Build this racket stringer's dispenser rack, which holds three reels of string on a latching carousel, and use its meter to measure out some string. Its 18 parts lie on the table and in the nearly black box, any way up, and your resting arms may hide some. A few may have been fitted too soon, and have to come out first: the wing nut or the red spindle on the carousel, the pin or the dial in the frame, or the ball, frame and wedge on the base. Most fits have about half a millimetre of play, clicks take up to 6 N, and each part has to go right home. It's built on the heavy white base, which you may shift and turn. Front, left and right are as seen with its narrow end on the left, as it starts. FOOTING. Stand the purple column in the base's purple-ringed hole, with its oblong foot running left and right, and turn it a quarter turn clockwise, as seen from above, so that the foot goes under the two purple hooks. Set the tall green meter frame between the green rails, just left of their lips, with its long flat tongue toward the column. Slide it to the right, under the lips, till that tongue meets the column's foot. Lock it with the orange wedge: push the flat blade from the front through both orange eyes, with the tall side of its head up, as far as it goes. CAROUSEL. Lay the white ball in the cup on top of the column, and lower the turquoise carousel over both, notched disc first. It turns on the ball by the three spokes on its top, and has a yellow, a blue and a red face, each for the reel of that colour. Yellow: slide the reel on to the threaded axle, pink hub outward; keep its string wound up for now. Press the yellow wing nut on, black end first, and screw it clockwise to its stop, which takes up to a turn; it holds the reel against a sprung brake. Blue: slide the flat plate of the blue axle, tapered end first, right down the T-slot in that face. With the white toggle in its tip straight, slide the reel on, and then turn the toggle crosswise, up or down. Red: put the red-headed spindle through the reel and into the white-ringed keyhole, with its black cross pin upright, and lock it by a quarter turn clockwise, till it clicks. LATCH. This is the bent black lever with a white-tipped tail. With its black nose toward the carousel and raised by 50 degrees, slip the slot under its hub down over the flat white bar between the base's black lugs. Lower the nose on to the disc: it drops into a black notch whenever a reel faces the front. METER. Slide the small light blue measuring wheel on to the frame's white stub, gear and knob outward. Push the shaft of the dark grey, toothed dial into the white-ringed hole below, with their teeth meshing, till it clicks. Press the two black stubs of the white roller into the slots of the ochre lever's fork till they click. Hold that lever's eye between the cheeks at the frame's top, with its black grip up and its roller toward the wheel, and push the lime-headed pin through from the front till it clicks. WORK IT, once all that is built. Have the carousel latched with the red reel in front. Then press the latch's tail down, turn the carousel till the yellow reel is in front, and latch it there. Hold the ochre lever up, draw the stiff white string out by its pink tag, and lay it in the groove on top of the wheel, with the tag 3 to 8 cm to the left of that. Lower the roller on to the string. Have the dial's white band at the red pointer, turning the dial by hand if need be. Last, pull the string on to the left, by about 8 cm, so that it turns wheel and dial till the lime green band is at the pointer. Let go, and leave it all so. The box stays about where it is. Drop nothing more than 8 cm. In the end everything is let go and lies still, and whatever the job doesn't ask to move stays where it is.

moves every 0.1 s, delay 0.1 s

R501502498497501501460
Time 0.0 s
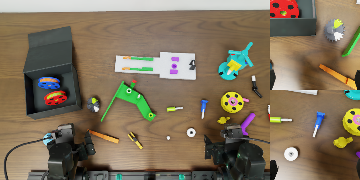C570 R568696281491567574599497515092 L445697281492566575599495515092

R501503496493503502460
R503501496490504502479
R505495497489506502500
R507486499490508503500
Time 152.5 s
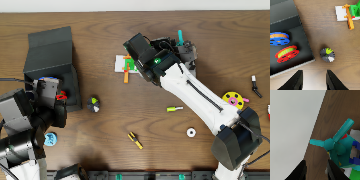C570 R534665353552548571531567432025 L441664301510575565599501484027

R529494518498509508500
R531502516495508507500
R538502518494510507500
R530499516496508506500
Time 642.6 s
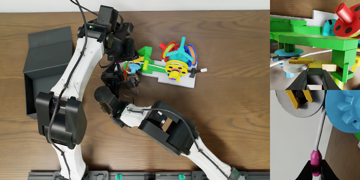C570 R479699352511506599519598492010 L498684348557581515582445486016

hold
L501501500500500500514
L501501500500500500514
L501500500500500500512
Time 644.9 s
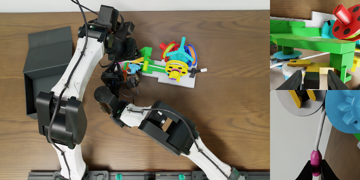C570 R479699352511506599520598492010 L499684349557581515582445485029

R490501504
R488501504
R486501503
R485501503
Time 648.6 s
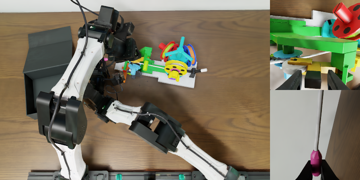C570 R464701356511505599518598493010 L499684348557581515582445485029

R495503501
R496503502
R496503502
R496502501
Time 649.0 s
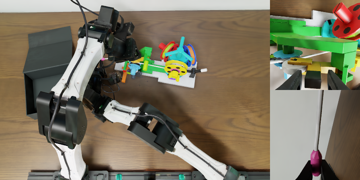C570 R461701357511505599518598493010 L499684348557581515582445485029

R496502501
R496503501
R496503502
R497504501
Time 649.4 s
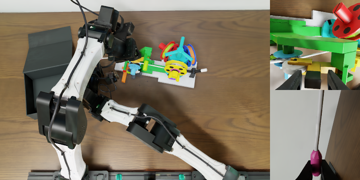C570 R458701357510505599518598493010 L499684348557581515582445485029

R500503500
R502502500
R504502500499502498490
R505502500499502498490
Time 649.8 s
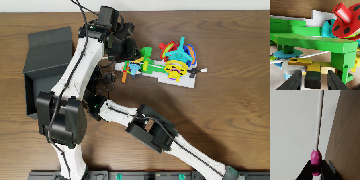C570 R456702358510505599518598493010 L499684348557581515582445485029

R505502500
R505502500
R505501500
R504500500
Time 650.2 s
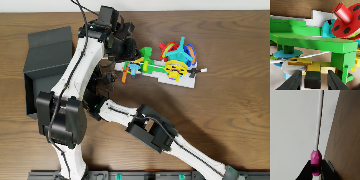C570 R456702358510506599519598492010 L499684348557581515582445485029

R504500500
R503500500
R503499500
R503499500
R503500500
R503499500
R503500500
R503499500
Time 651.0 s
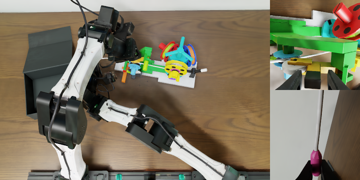C570 R457703357511506599519598492010 L499684348557581515582445485029

R502498500
R501497501
R501497501
R500497501
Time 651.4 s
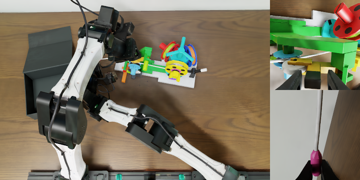C570 R457703357511506599520598492010 L499684348557581515582445485029

R500497501
R500497501
R500497501
R500497501
R500497501
R500497501500500501514
R500497500500500501514
R500496500501500501511
R500496500
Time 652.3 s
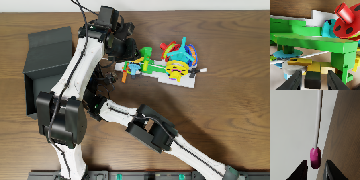C570 R457703357511506599520598491023 L499684348557581515582445485029

R500496500
R500498500
R500498500
R500498500
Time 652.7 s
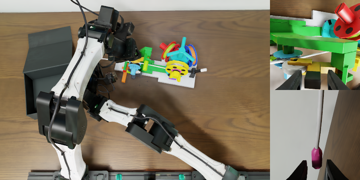C570 R457703357511506599519598492023 L499684348557581515582445485029

hold
hold
R504498486500502499500
R509497473499503499500
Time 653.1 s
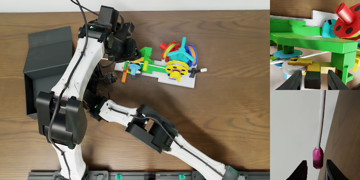C570 R457703357511506599519598492023 L499684348557581515582445485029

R516497466497497494500
R519494467495490491500
R528493481494488488500
R532493494493488486500
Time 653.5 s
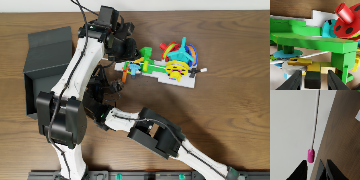C570 R463703348510508599526596490023 L499684348557581515582445485029

R525497501494490489500
R524496499494489488500 L490488499501499500500
R521495492494486487500 L479478499501497499500
R514495490496487489500 L479475499502497499500
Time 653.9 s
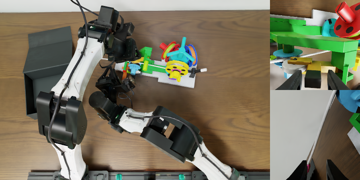C570 R474700345502514599539591487023 L499685348557581515582445485029

R514492490496486489500 L474467500506498499500
R518496488495485486500 L470462497508499500500
R517498489495487487500 L473465498508500500500
R516494490496487488500 L470473493509500502500
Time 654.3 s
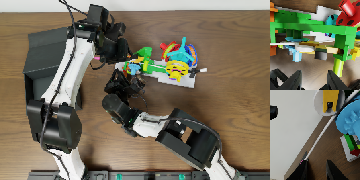C570 R482696340490519598553584489023 L491678344555582515583446489029

R517494488496486487500 L466483487509500504500
R519495488495487487500 L463491482508500505500
R519491488496486487500 L460493480509499507500
R517489487497485487500 L459494480510499508500
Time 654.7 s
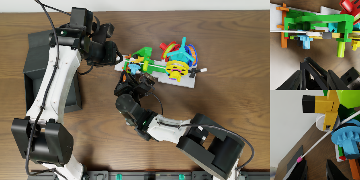C570 R488692337482523596563578493023 L483673340554582521584448487029

R516490487497485487500 L461493482511499508500
R519488487497487486500 L462492483512499509500
R523486487498489485500 L462494482512500510500
R523484488499490487500 L464496482511500511500
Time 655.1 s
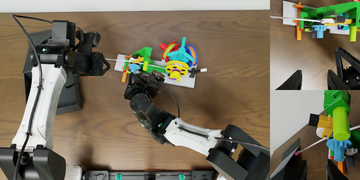C570 R496686333474529592573569499023 L473670332549582529587454484029

R526482491499492488500 L464498481511500512500
R529485493498492487500 L465500479510499512500
R528486495499493488500 L465501479510499512500
R529487497499495489500 L466503480510499513500
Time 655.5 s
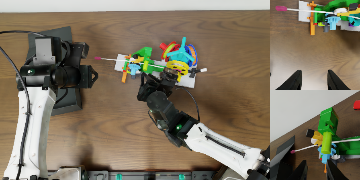C570 R508676329472533590582558505023 L462669322540583539592465481029

R531490496498496488500 L467505479509499513500
R535491497498498488500 L467507477508499514500
R536491498498498489500 L467510476508498515500
R536493499497498489500 L467513476507498515500
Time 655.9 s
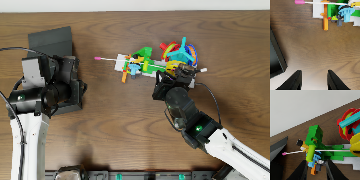C570 R518670328474536590587549506023 L455670315531583547595475480029

R536494500497498489500 L467515474506497515500
R535495499497497489500 L471516478505497515500
R535494499497497488500 L475515481504498514500
R534494499496496488500 L477515484503498513500
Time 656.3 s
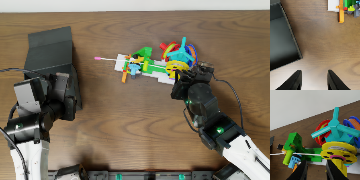C570 R535667327481541589593537502023 L446674305518582555598491482029

R534496499495495487500 L482511490501499509500
R534495500494493487500 L487506496500499506500
R529493500494492488500 L491503500499500504500
R526496498492490489500 L493503501499499503500
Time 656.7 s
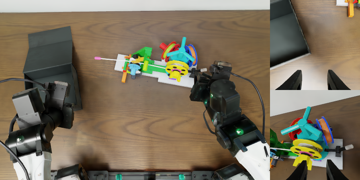C570 R551668325489551585597523499023 L443677301512581557598498483029

R526500495490489489500 L493503501
R519500497492490491500 L493503501
R517500493492489493500 L494503501
R520502487490488493500 L496502501
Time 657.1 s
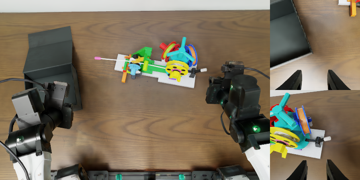C570 R562671322492563578599510502023 L442677301510582557599500483029

R520502487491489494500 L498502500
R516500484493488495500
R513499481493488497500
R512499480493489497500
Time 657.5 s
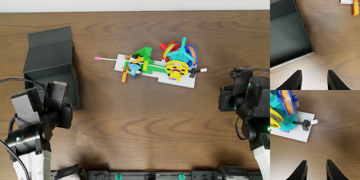C570 R571675314493574567600503507023 L441677301509582556599500484029

R508496487496490498500
R504496490497491499500
R502496491498493500500
R501495493498494501500
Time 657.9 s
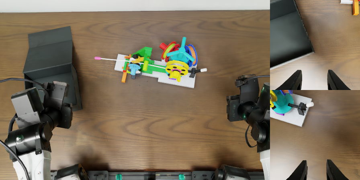C570 R576677307491579561599500514023 L441677301509582556599500484029

R501495495499496501500
R501495496499496501500
R501495497499497501500
R501496497498497502500
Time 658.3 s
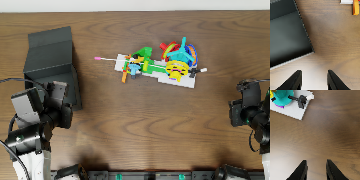C570 R577678304491581558599499517023 L441677301509582556599500484029

R501496497498498502500
R500495499
R499494502
R498494503
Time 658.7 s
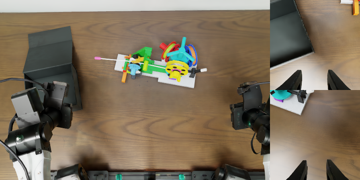C570 R578679302491582556598499518023 L441678301509582556599500484029

R498494503
R498495503
R498495503
R498495504
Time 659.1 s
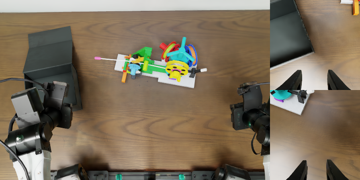C570 R578678301490582557598498519023 L441678301509582556599500484029

R499495504
R499497503
hold
hold
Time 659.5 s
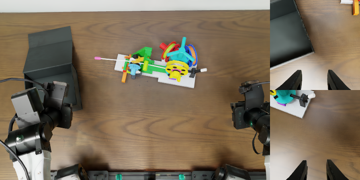C570 R578676302489581558598499520023 L441678301509582556599500484029

hold
hold
hold
hold
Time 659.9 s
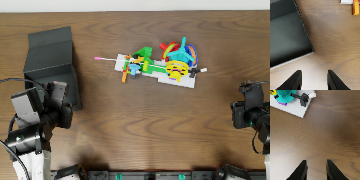C570 R577676302488581558598500520023 L441678301509582556599500484029

hold
hold
hold
hold
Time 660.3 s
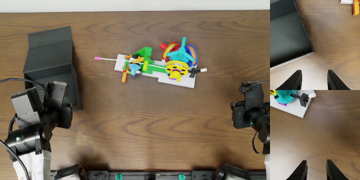C570 R577676302488581558598500519023 L441678301509582556599500484029

hold
hold
hold
hold
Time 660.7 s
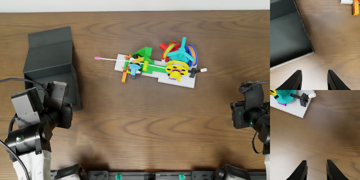C570 R577676302488581558598500519023 L441678301509582556599500484029

hold
hold
hold
hold
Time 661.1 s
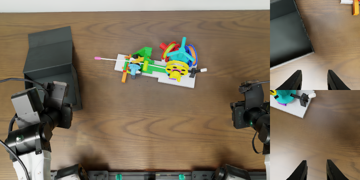C570 R577676302488581558598500519023 L441678301509582556599500484029

done
